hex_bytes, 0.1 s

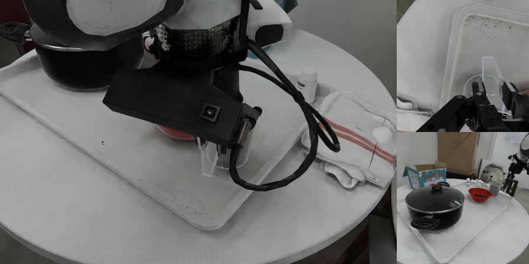R 19 322 360, 10 98 18, -89 0 46, 25. Camera 418, 0 64 77, 100 0 0

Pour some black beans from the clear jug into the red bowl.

7E27C47947F687F73CFFB
